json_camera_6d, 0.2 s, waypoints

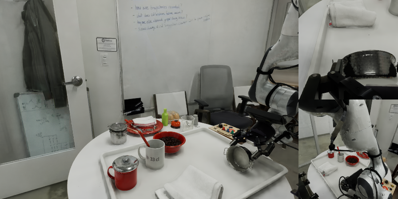R 367 214 626, -79 57 -22, -40 -22 89, 84. Camera 446, -1 -97 -25
{"arm": {"position": [0.367, 0.214, 0.626], "rotation": [-0.455, -0.795, -0.400, -0.401, -0.218, 0.890], "gripper": 0.084}}

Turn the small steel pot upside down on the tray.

{"arm": {"position": [0.369, 0.212, 0.629], "rotation": [-0.451, -0.797, -0.401, -0.399, -0.222, 0.890], "gripper": 0.084}}
